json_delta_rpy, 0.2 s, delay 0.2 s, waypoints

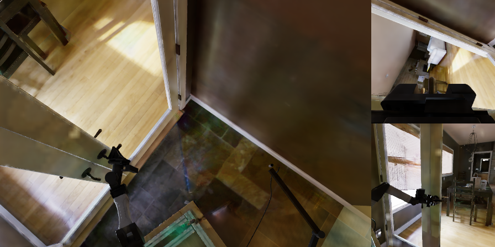R 505 435 190, 96 27 -10, 0 -34 -94, 21. Camera 400 -12 1663, 25 9 -96, 35 -94 1

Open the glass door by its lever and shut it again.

{"arm": {"position": {"x": -4.3, "y": -6.6, "z": 3.8}, "rotation": {"roll": -1.1, "pitch": 4.7, "yaw": 4.9}, "grip": 0.00}}
